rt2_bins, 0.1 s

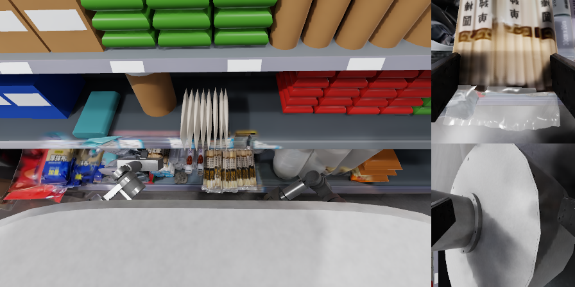R 242 -118 196, -37 72 -58, 63 -27 -73, 94. L 502 336 241, 57 0 -82, 0 -100 0, 68. Base. Camera 62 -1 1122, 52 3 -86, 2 -100 -3

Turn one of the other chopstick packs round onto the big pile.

0 131 134 131 116 111 143 1 128 128 128 128 128 128 126 128 128 128
